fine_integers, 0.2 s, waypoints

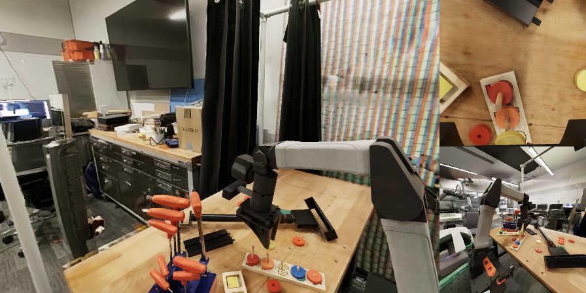R 340 5 89, 14 3 -99, 14 -99 -1, 32. Camera 75 452 492, 69 -68 -25, -71 -71 -2
33951,524,8904,-31102,-2234,-2215,3243

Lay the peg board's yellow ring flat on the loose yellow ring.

36191,-2970,8927,-31040,-2117,-2279,2083
